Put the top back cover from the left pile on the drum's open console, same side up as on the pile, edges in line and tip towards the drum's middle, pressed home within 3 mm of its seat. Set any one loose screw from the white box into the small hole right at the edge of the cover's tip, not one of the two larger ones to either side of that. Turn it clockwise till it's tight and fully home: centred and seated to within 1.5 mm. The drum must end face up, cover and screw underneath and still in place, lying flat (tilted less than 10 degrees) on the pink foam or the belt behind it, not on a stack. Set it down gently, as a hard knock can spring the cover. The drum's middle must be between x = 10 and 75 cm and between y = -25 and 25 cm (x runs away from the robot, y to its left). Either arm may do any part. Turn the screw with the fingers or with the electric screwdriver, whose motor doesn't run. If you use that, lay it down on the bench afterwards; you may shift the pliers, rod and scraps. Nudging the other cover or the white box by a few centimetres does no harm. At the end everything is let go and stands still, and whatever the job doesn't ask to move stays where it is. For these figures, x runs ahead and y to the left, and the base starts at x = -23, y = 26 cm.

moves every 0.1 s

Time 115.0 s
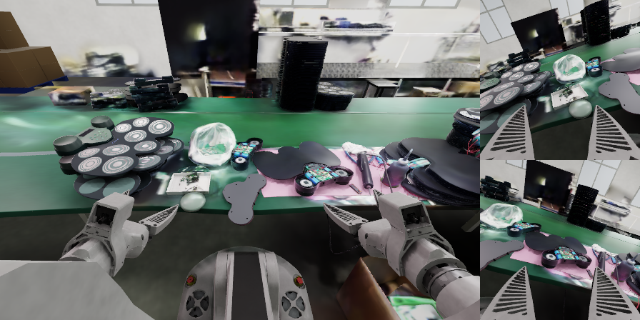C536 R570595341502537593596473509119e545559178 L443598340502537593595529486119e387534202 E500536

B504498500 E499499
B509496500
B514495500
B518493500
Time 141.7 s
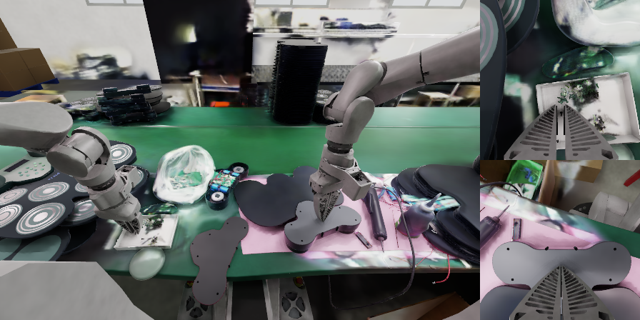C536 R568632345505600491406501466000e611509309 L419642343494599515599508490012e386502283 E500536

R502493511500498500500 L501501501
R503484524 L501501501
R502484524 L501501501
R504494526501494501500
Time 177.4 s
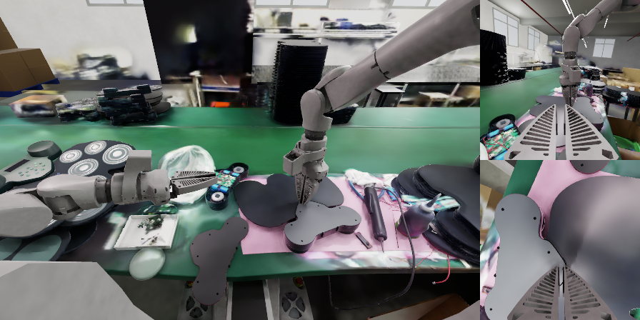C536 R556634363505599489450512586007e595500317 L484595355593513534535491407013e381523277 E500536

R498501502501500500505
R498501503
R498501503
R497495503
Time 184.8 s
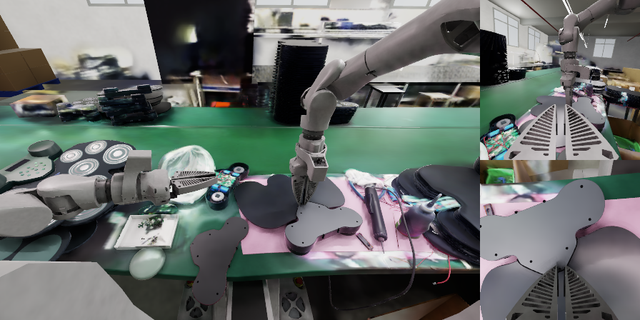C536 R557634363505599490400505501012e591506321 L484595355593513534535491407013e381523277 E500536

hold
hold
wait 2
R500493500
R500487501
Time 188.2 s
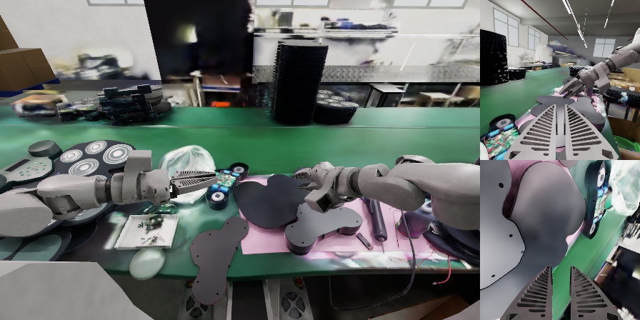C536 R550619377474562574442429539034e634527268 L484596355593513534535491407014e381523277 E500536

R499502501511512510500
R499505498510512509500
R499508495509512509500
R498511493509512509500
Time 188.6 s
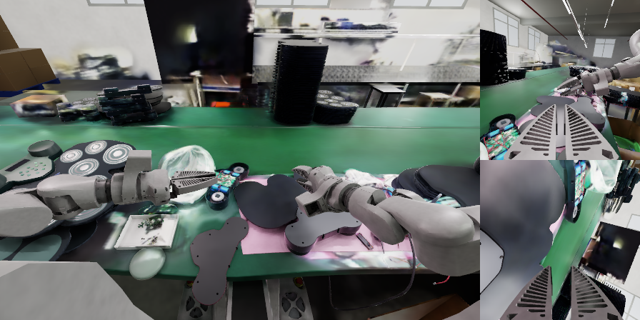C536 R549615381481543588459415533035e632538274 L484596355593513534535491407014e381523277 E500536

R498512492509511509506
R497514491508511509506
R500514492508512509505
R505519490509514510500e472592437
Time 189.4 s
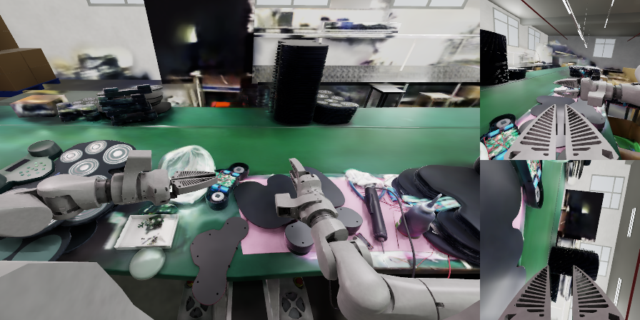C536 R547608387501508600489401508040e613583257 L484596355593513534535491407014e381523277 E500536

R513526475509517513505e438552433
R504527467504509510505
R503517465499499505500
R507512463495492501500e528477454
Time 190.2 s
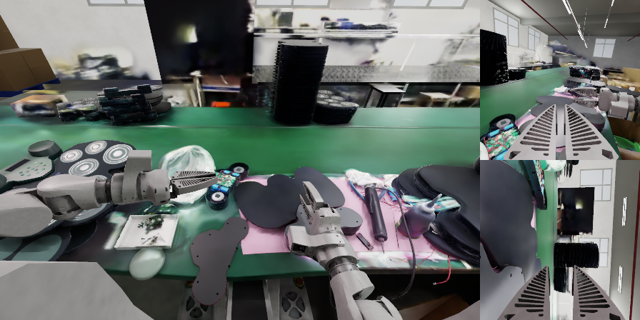C536 R552616364496509600500400509043e613581226 L484596355593513534535491407014e381523277 E500536

R506506474497494499500
R505506473497493499500e520468484
R508504468496492499500e525458486
R506512457494490499500
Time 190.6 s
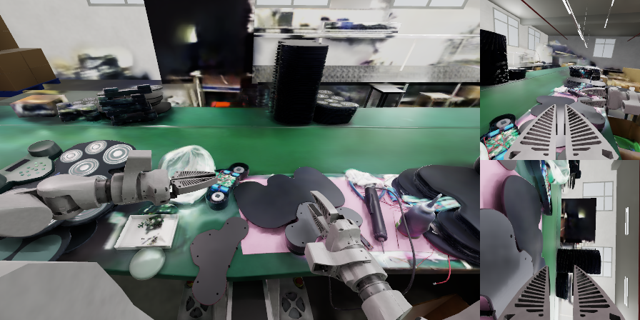C536 R555617353487512598498401512043e623566221 L484596355593513534535491407014e381523277 E500536

R502510470496493499500
R502508471496493499500
R507504468496492499500
R505508459495490498500e519444517
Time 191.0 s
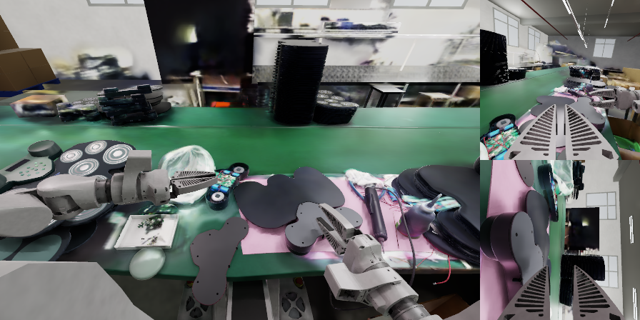C536 R558617343478515596496401515043e632549224 L484596355593513534535491407014e381523277 E500536

R500509470496492499500e507467500
R503523461493492499500e501471484
R506530455492492499500
R508530455492492499500
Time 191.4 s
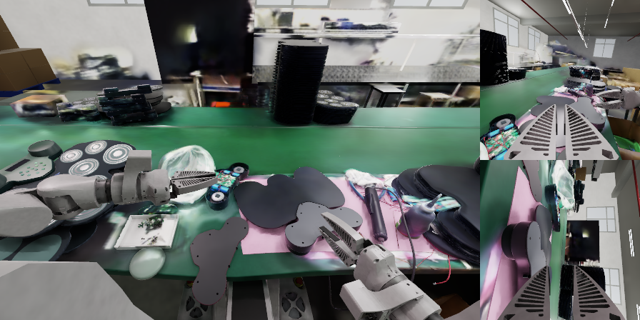C536 R557620333466519592493402517043e632541219 L484596355593513534535491407014e381523277 E500536

R511533469493497499500e479502441
R511524491497502500500e484515469
R505514505
R502509507
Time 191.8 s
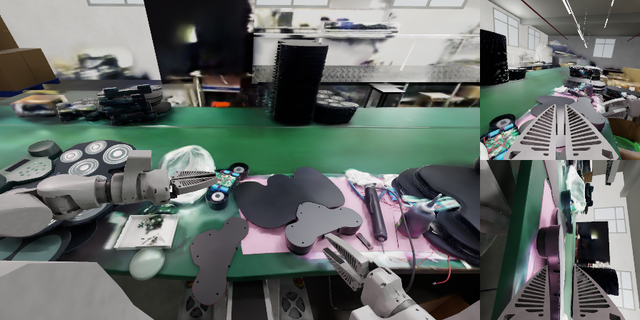C536 R559631327466524591494403523043e626543205 L484596355593513534535491407014e381523277 E500536

R501507505
R501505504e492511491
R501504503e492509490
R502505502
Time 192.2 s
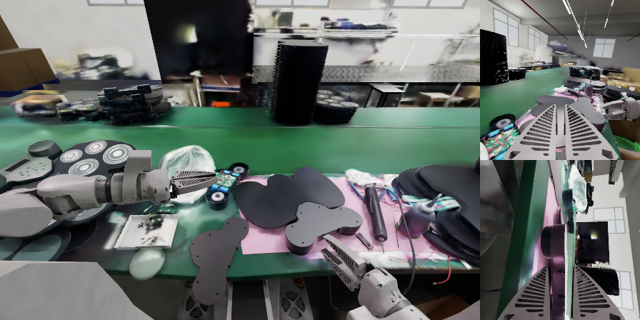C536 R559633328466523591494403522043e624547203 L484596355593513534535491407014e381523277 E500536

R502504502
R501505501
R500505501
R500502502
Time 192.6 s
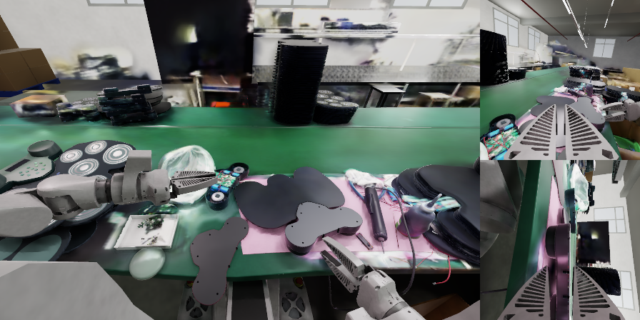C536 R559635328466523591494403523043e623549203 L484596355593513534535491407014e381523277 E500536

R501499501
hold
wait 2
R497500511
R493501520
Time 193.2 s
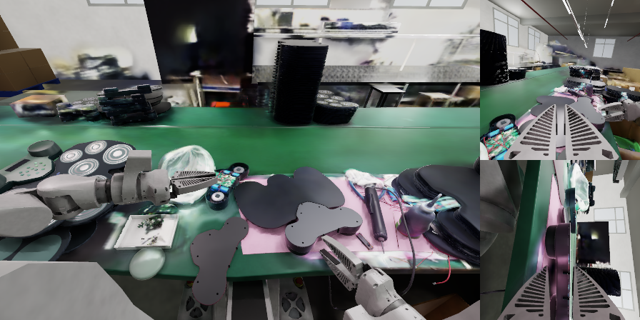C536 R559636330466524591493403523044e623550204 L484596355593513534535491407014e381523277 E500536

R494500518
R495498517
R494500516
R495499516
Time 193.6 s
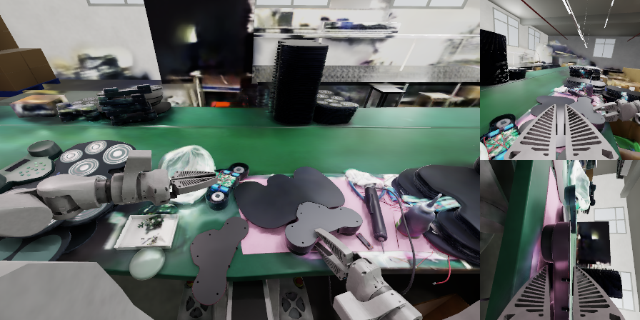C536 R557637336466523591493403522044e622555206 L484596355593513534535491407014e381523277 E500536

R496498513
R497499507
R497500506
R497500506
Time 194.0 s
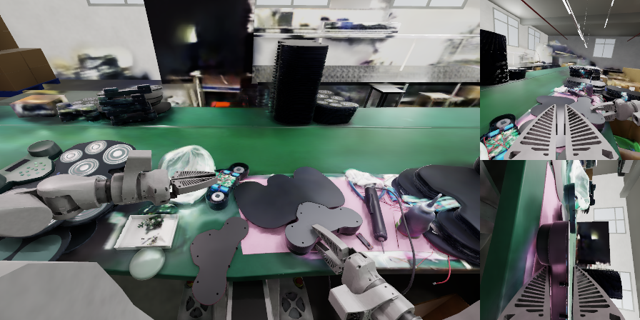C536 R555636339466523591493403522044e622557207 L484596355593513534535491407014e381523277 E500536

R498500507
R498500507
R498499506
R499500503
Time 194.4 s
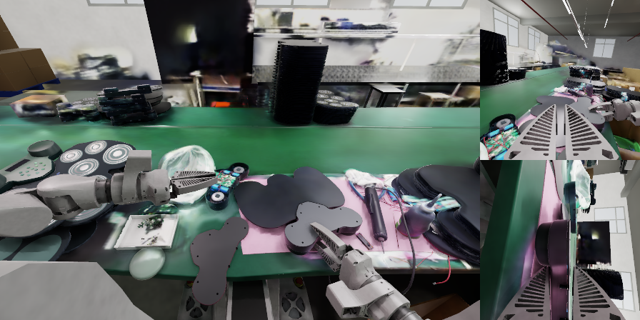C536 R555637341466523591493403522044e622559208 L484596355593513534535491407014e381523277 E500536

R499500502
R499501501501500500491
R499502500501500500491
R499501501500500500460
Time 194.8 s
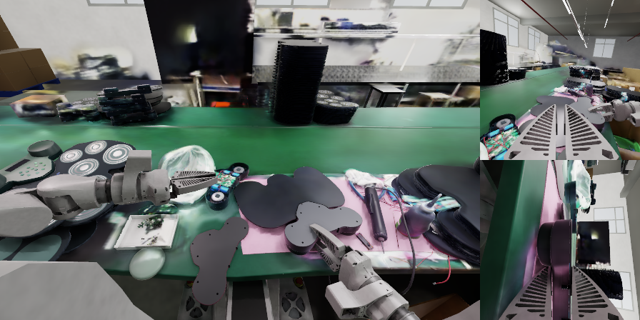C536 R555638341467523591493403522036e621560208 L484596355593513534535491407014e381523277 E500536

R499499501500499500463
R499499501500499500465
R499499501500500500465
R499499501500500500465
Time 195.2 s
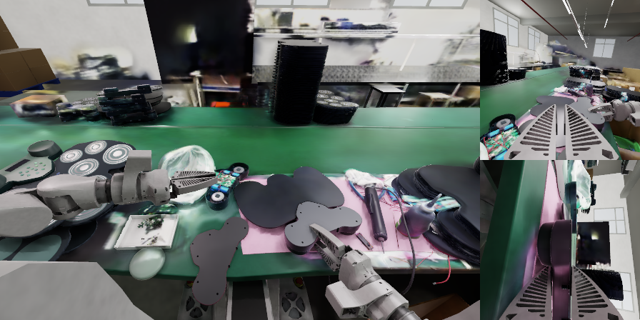C536 R555638341466523591493403522036e621559208 L484596355593513534535491407014e381523277 E500536

hold
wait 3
R500475500504501505490
R500451500507502509490
R498441498508503514490
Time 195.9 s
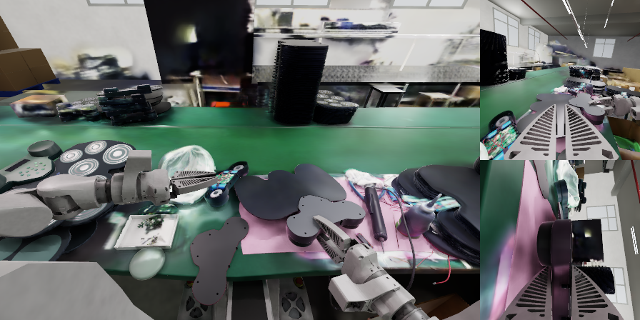C536 R555626342467515593501401517036e622556207 L484596355593513534535491407014e381523277 E500536

R497448495506503516490
R498454495503503518490
R499458495501503520490
R499460493499503521490e491489479
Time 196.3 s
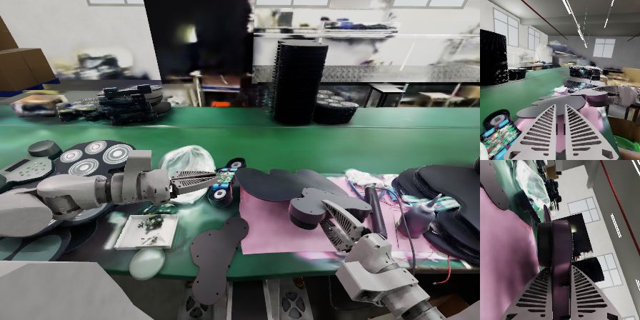C536 R555607341469504595526404513034e622551202 L484596355593513534535491407014e381523277 E500536

R499459493498503521490e488488475
R500460493497504521490
R500463492497503520490
R500464492497503520490
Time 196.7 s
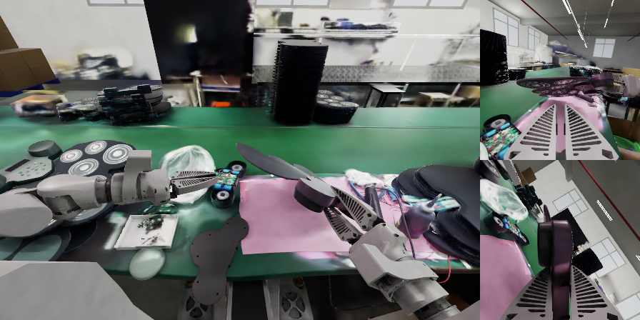C536 R555592340473500596552416515034e617546193 L484596355593513534535491407014e381523277 E500536

R501466492497503520490e477491470
R501469491496503520490e471494468
R504468492497503521490
R503472492497503521490
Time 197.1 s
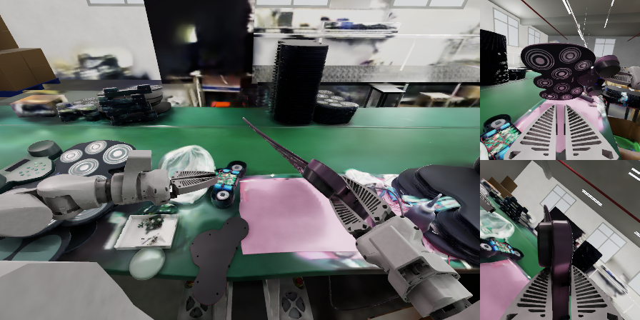C536 R555580337477499597574435517034e609543184 L484596355593513534535491407014e381523277 E500536

R501476491497503520490e473492477
R501480491497503520490e468495475
R504480491497504521490
R503484490497503521490
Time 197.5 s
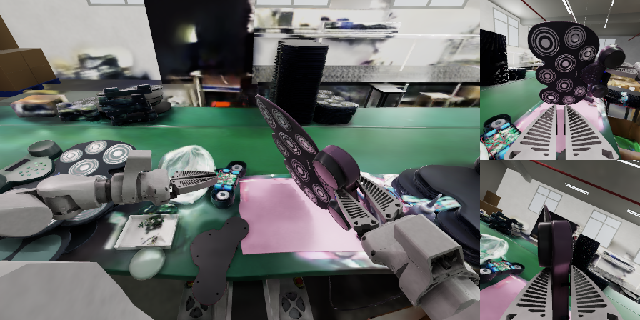C536 R556574333481498598590459517034e600540177 L484596355593513534535491407014e381523277 E500536

R500488489497502521490e474493484
R501491490498502520490e470496484
R504491491499504520490
R504494490498504521490
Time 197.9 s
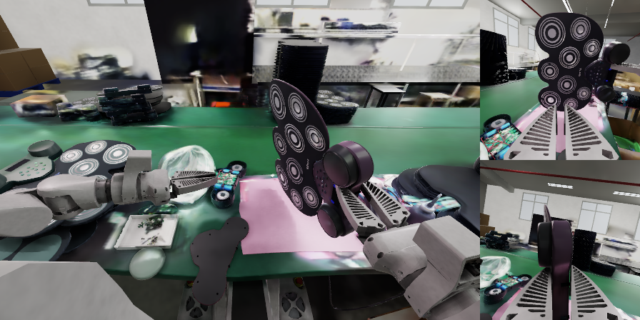C536 R556571330484498599598486515034e591538171 L484596355593513534535491407014e381523277 E500536

R503498489498503521490e464496486
R506496490499504520490e460496487
R506496490499503520490
R506496490499503520490
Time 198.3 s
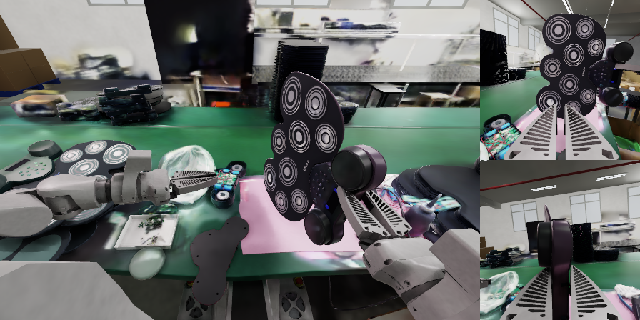C536 R557571326488497599598515512034e579536167 L484596355593513534535491407014e381523277 E500536

R507497490499504520490
R505500489498504520490
R501503489498502520490e559496515
R495507489499499520490e537502513
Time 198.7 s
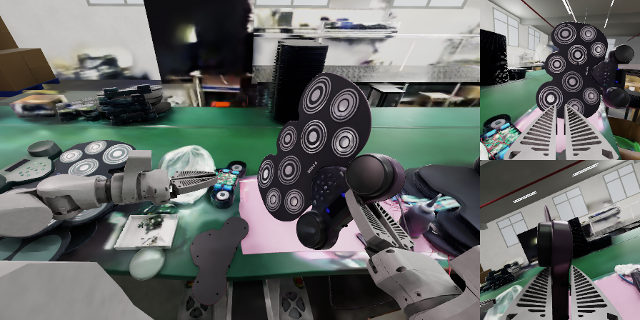C536 R560574322495498600590542506034e589536170 L484596355593513534535491407014e381523277 E500536

R496509489501500520490
R500513491502502520490
R501515493503502520490
R502518494503502519490e514529514
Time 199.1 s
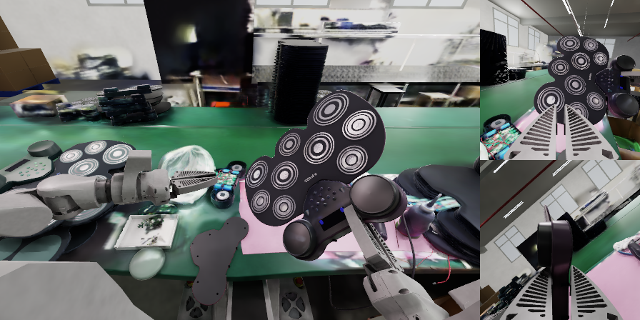C536 R561583318498498600574567503034e592542173 L484596355593513534535491407014e381523277 E500536

R501519494504502519490e514530516
R501521495504502519490
R501522496504502519490
R501524498504502517490
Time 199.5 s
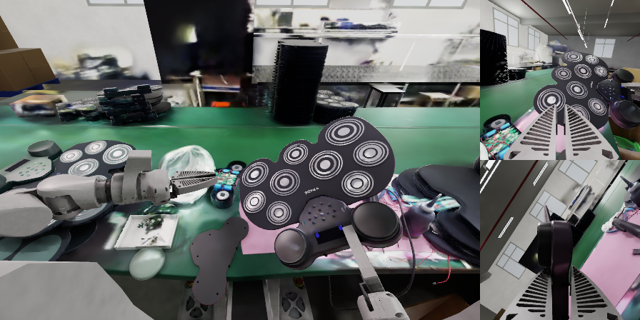C536 R562596315503498600552585500034e596552178 L484596355593513534535491407014e381523277 E500536

R500524499505501516490e490525507
R500514501505501511490e483514498
R498516499504501511490
R500525498504501513490
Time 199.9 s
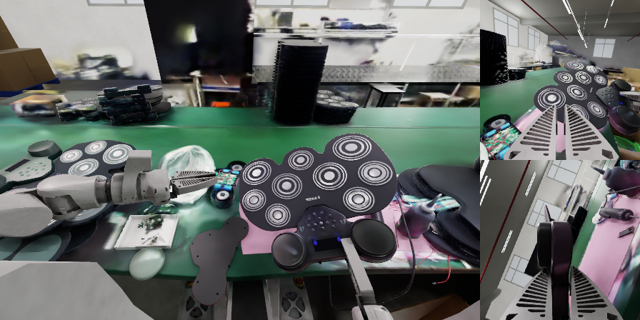C536 R564607314506495600535594502034e592559180 L484596355593513534535491407014e381523277 E500536

R498523499504501511490e481514500
R496517500504501511490e478512498
R498518500503501513490
R499518500503501512490
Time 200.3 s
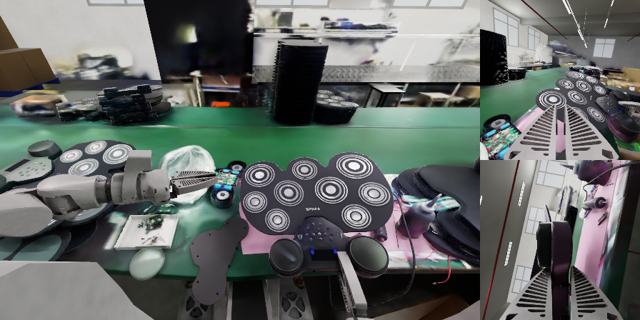C536 R564618313509494599517598504034e586564180 L484596355593513534535491407014e381523277 E500536

R498506501503500506490
R499505501502500505490
R500506501503500506490
R499506501503500506490
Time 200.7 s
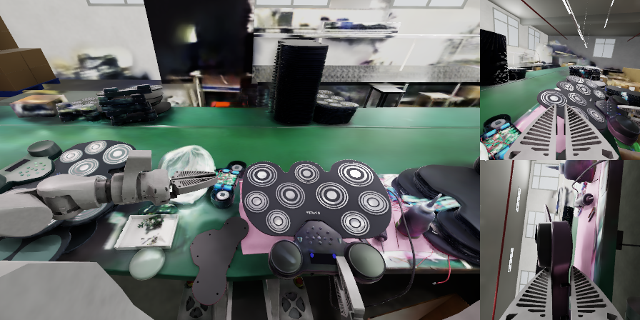C536 R564622312510494599508600505034e584566181 L484596355593513534535491407014e381523277 E500536

R498503502502500504490
R499502501502500503490
R500501501502500503490
R500500501502500503490
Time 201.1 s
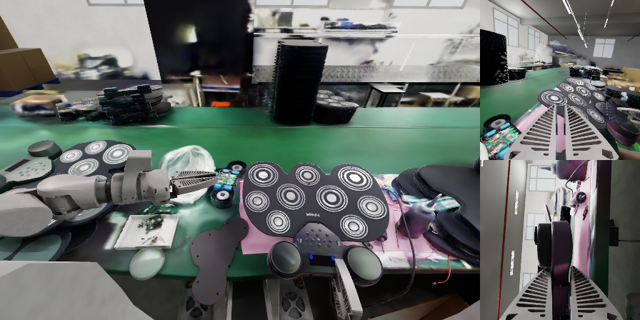C536 R564625312511494599503600506034e582568181 L484596355593513534535491407014e381523277 E500536

R500500501502500503490e491502499
R500501501502500503490e490503499
R498500499
R498498499
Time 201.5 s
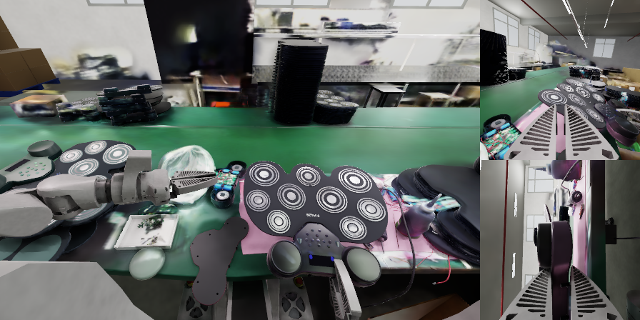C536 R564627313511494599500600506034e580568181 L484596355593513534535491407014e381523277 E500536

R500496499
R500496500
R500496500
R500496500
R500497500
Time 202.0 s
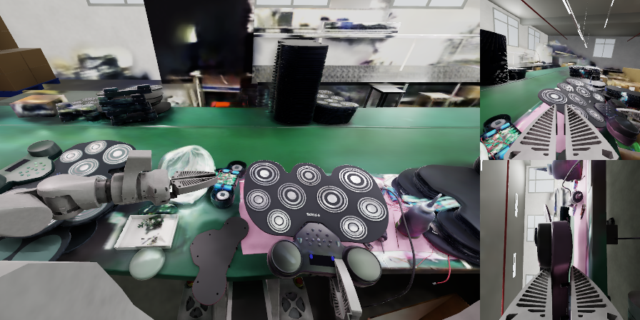C536 R564626313511493599500600507034e580568181 L484596355593513534535491407014e381523277 E500536

hold
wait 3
R497510500494500501490
R494519500488499502490
R494519498488499501490
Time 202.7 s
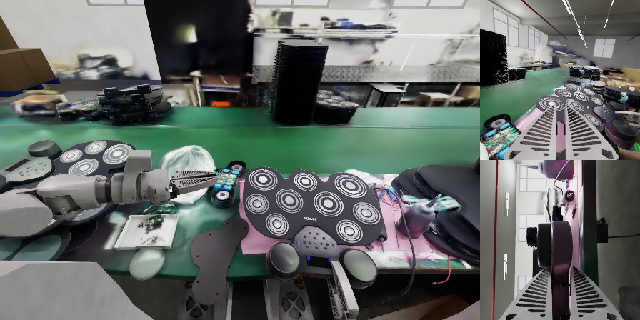C536 R563631313511503599499600497034e581567180 L484596355593513534535491407014e381523277 E500536

R494514498491499501490
R495513499492500501490
R496511499493499501490
R497509499494499500490
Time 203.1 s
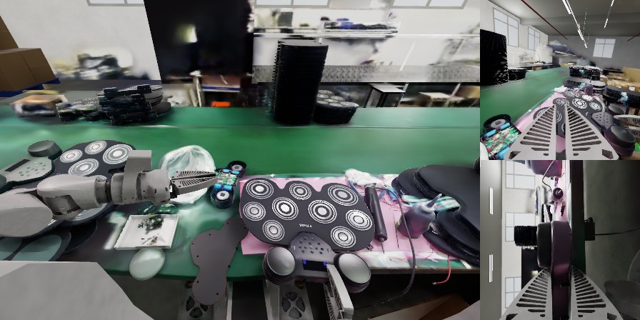C536 R562636313510513599497599487034e583565180 L484596355593513534535491407014e381523277 E500536

R497507499495499500490e500497498
R497506499496500500490
R498505500
R500505500
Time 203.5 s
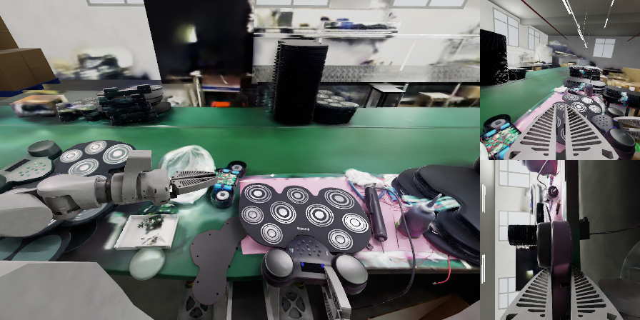C536 R561638313510517598498598483034e583564179 L484596355593513534535491407014e381523277 E500536

R500506500
R499505501
R499503501
R499502501
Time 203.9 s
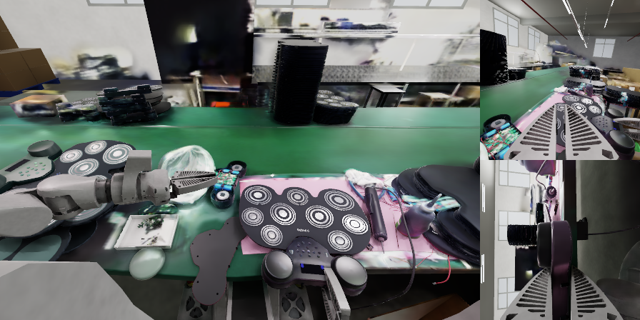C536 R561640313510517598498598483034e582565179 L484596355593513534535491407014e381523277 E500536

hold
hold
hold
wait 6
R500500500500500501525
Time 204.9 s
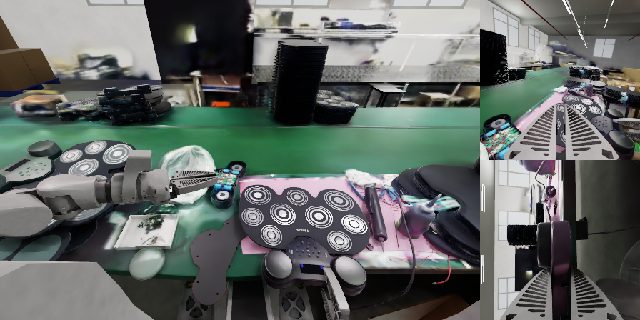C536 R561640313510517598497598483034e582565180 L484596355593513534535491407014e381523277 E500536

R500500500500500501525
R500500500500500500523
R501504499499500500505
R502504499
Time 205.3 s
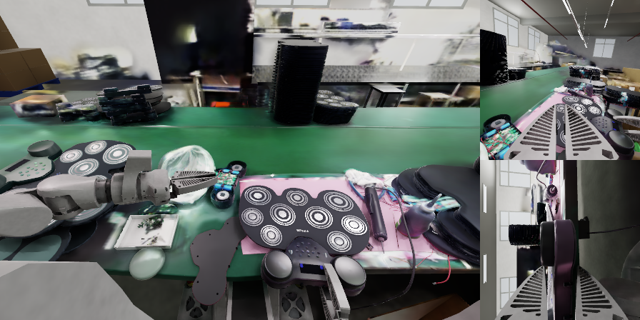C536 R560639313509516598497599484056e582565179 L484596355593513534535491407014e381523277 E500536

R502504499
R502503499
R499502484
R498501470
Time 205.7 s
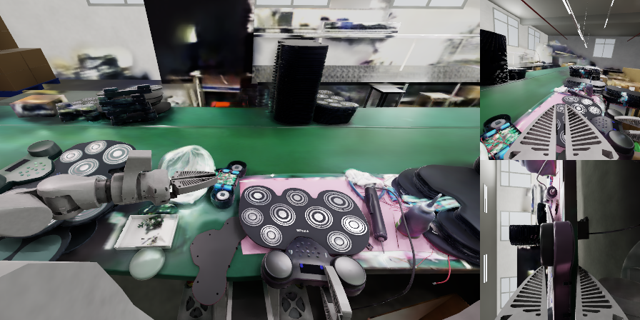C536 R561639310510516598497599484056e582564179 L484596355593513534535491407014e381523277 E500536

R497503473
R490502478501498500495
R485499479504495500495
R474499487507491500481
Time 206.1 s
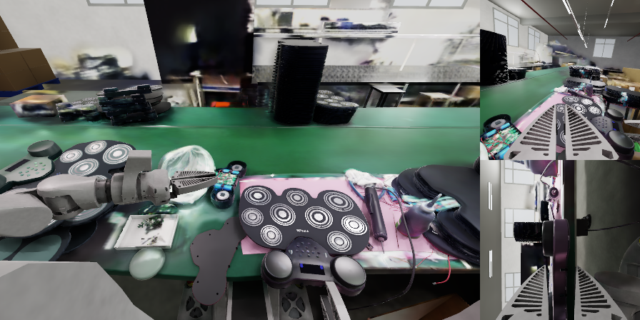C536 R557638302505512599499599488047e582562177 L484596355593513534535491407014e381523277 E500536

R467498498510488500485
R477496504507491500460
R491498503503496500466e497503501
R497499500501499501483e495499498
